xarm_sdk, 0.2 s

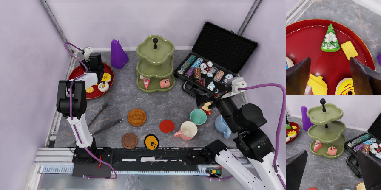R 200 -214 378, 93 37 4, 37 -93 -4, 87. L 523 366 107, 75 52 -41, 57 -82 0, 66. Camera -163 5 954, 49 4 -87, 2 -100 -3
right.set_servo_cartesian([199.6, -213.7, 378.1, -43.2, -86.6, -114.9])
right.set_gripper_position(850)
left.set_servo_cartesian([522.9, 365.7, 106.8, -179.8, -65.6, 34.6])
left.set_gripper_position(644)

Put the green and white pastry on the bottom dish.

right.set_servo_cartesian([199.6, -213.7, 378.3, -42.9, -86.5, -115.2])
left.set_servo_cartesian([525.6, 366.6, 105.9, -179.8, -65.7, 34.4])
left.set_gripper_position(650)
